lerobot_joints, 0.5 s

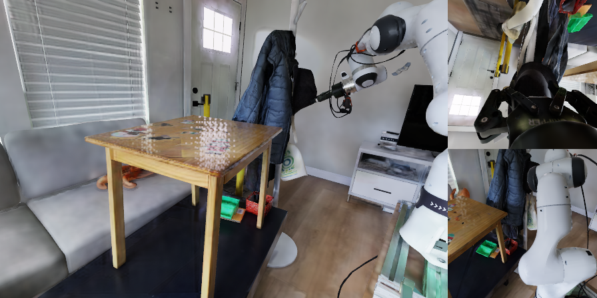R joints -33 37 -30 -85 89 113 -117, 592 -548 641, 87 17 -47, -25 96 -12, 87. Camera 89 717 733, 64 -70 -30, -73 -69 5
{"j1.pos": -33.1, "j2.pos": 37.2, "j3.pos": -29.9, "j4.pos": -85.2, "j5.pos": 89.1, "j6.pos": 112.9, "j7.pos": -116.9, "grip.pos": 100}

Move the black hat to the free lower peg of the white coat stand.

{"j1.pos": -34.9, "j2.pos": 31.5, "j3.pos": -31.5, "j4.pos": -91.1, "j5.pos": 86.8, "j6.pos": 110.9, "j7.pos": -118.6, "grip.pos": 100}
